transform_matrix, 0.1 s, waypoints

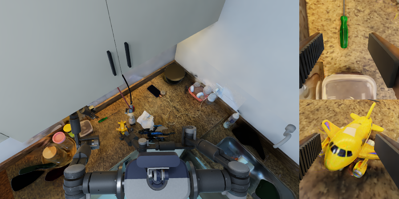R 437 248 52, 68 51 -53, 65 -76 10, 64. L 532 463 158, 18 -28 -94, -84 -54 0, 54. Camera -87 35 1383, 53 -1 -85, -2 -100 0
right matrix: 0.345 0.646 0.681 0.437 0.411 -0.756 0.509 0.248 0.844 0.105 -0.527 0.052; gripper: 0.064
left matrix: 0.509 -0.842 0.179 0.532 -0.796 -0.539 -0.276 0.463 0.329 -0.002 -0.944 0.158; gripper: 0.054

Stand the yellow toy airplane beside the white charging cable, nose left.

right matrix: 0.341 0.650 0.680 0.437 0.411 -0.753 0.514 0.248 0.846 0.104 -0.524 0.052; gripper: 0.059
left matrix: 0.507 -0.845 0.170 0.532 -0.796 -0.535 -0.283 0.463 0.331 0.008 -0.944 0.158; gripper: 0.055
